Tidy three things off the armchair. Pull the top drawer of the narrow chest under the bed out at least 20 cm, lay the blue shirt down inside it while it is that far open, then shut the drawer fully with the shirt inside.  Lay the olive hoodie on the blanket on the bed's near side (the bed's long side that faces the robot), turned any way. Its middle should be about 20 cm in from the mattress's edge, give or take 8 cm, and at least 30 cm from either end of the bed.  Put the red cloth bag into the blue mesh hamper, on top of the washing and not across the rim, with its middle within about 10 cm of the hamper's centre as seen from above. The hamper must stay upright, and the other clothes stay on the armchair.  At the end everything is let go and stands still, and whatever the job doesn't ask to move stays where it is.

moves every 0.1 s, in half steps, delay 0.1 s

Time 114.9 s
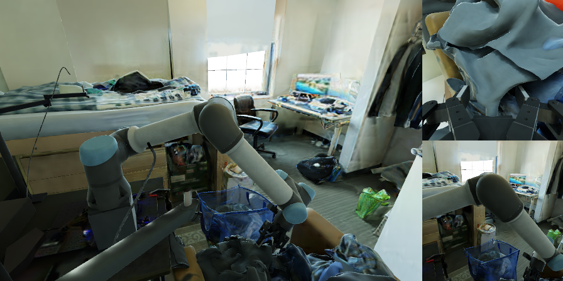C524 R557681385437567460571570505064

R502510508497498505486
R502510508498498507490
R502510508498496507493
R504510507498496507486
R504510507498496507490
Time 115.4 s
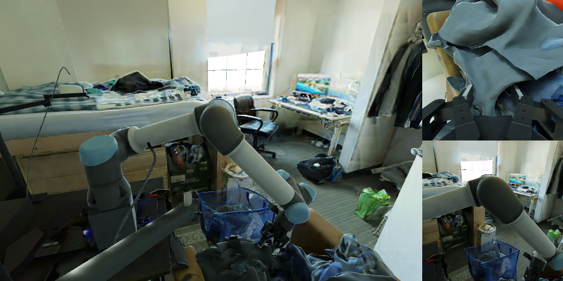C524 R558681385436565459570572505052

R504510505500498506493
R502510506499498504493
R499510504
R497510505
R495510506
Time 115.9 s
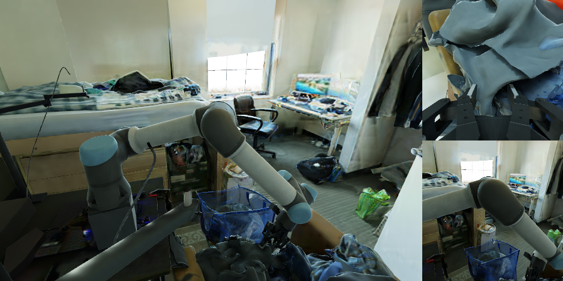C524 R559682385435563458568573505042

R495510506
R495508506
R497506505
R497504503
hold
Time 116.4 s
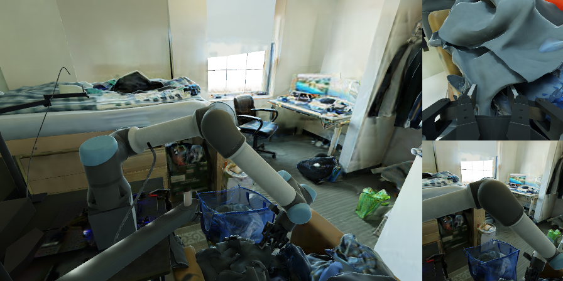C524 R558682386435563458567574506042

hold
hold
hold
R506492507500500500517
R514486512500500500517
R520478519500500500517
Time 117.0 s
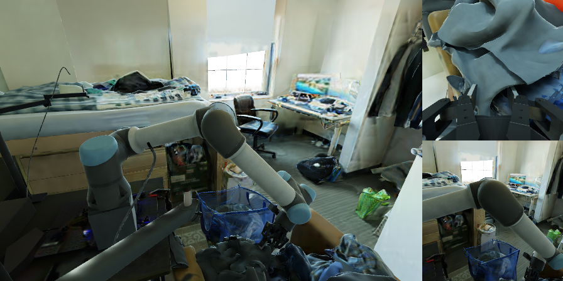C524 R558683386435563457567574506042

R526474526500500500517
R529472527500500500507
R529470529
R529472527
R520480532500502500513
